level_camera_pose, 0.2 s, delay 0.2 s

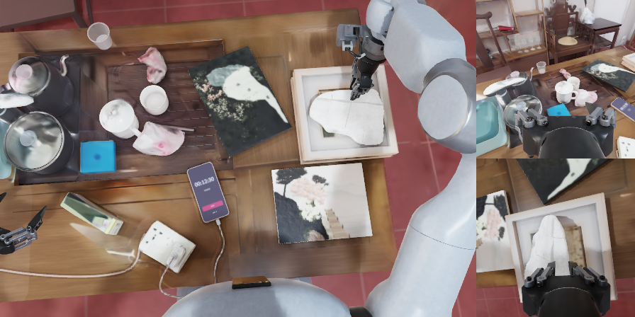R 299 1010 397, -1 98 -18, 7 18 98, 26. L -441 844 97, 24 58 78, 95 1 -30, 90. Camera 1139, 0 98 22, 100 0 0
R575752349499598482507518598026 L390711274524558578595501470090

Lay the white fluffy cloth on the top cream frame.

R575756354499598482507518598023
